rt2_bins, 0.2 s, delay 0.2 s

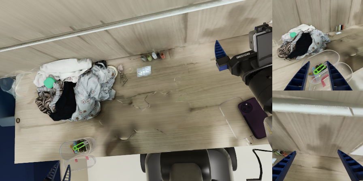R 444 -211 265, 83 14 -54, 17 -99 1, 102. L 87 460 126, 91 -35 -21, -37 -92 -8, 41. Camera 270 -37 863, 11 22 -97, -11 -97 -23

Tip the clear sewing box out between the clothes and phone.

0 128 128 128 128 128 128 0 136 133 126 133 138 109 156
